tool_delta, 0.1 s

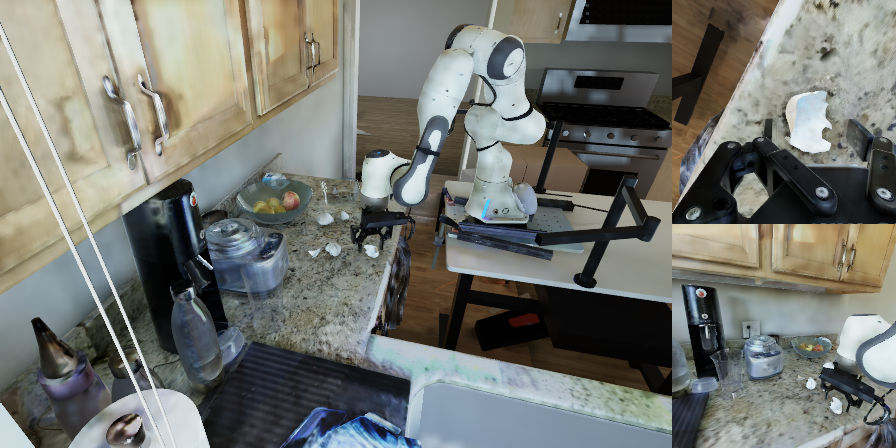R 117 734 1048, 0 100 0, -97 0 -25, 72. Camera 751, 0 52 86, 100 0 0

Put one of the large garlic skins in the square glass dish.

R500500500500500500496
